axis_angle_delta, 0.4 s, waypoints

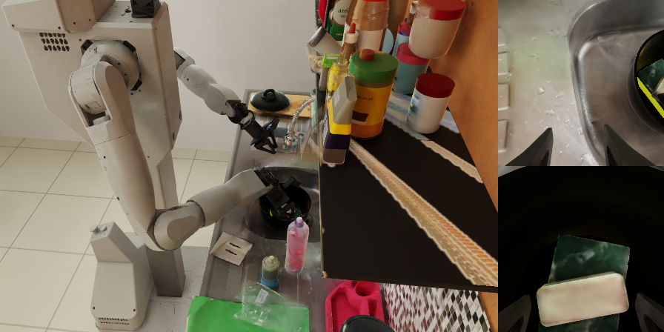R 528 -17 -36, 44 24 -86, 48 -88 0, 86. L 475 186 87, 70 -17 -69, -22 -98 1, 40. Base. Head 0 52. Camera 452 -1151 1144, -4 76 -65, 100 6 0

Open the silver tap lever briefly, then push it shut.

right position: -0.5 -0.9 8.9; rotation: 0.63 -0.74 0.25 13.3; gripper: 8.6
left position: 0.0 0.0 0.0; gripper: 4.2
base: 0.0 0.0 0.0
